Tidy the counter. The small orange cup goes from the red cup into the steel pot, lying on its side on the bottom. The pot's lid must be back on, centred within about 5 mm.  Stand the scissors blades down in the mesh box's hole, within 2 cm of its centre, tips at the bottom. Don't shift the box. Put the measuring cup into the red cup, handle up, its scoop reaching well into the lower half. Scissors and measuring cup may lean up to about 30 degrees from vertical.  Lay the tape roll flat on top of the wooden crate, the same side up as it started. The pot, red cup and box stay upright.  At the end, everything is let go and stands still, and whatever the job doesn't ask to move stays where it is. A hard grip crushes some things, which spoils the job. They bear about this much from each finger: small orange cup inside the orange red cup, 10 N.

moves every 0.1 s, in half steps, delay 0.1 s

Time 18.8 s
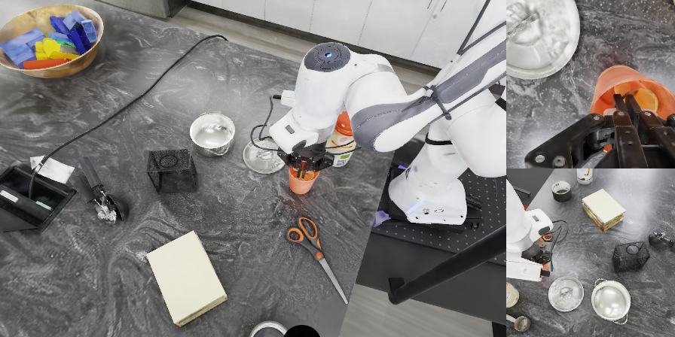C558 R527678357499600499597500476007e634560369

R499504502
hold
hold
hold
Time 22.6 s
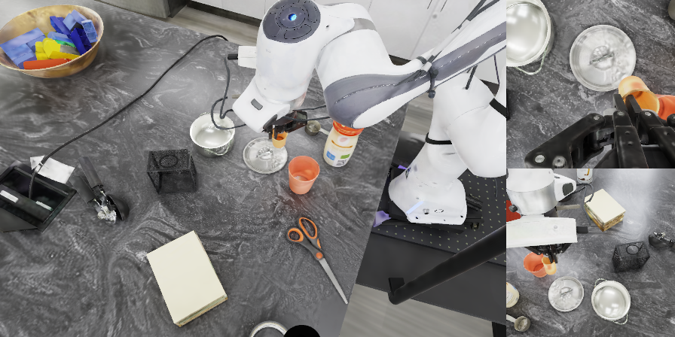C558 R507650368498596527600502499007e624559366

R431478546528474496500
R423486545529472501500
R416490549530468503500
R424492543527472502500
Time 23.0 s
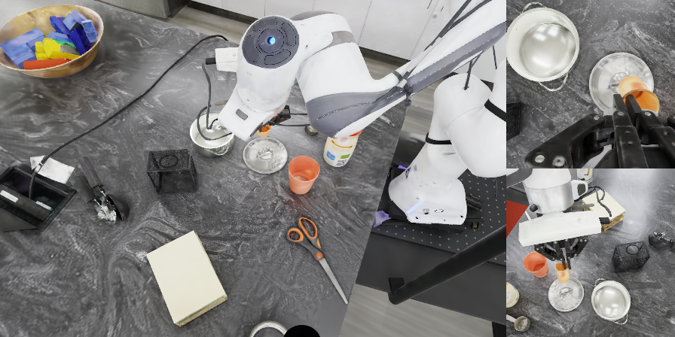C558 R499650373496592539599500510007e616559365

R422498543528472505500
R417500545530470505500
R425498539527472506500
R427508540527472506500
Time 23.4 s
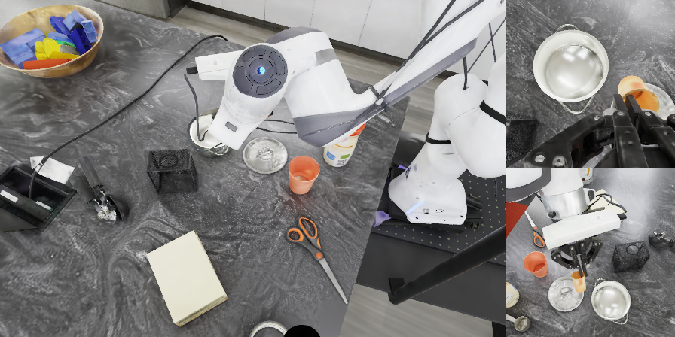C558 R487653380486585551597500525007e609559365

R430510537527472508500
R432512535526474510500
R452506525518484510500
R462506520516486509500
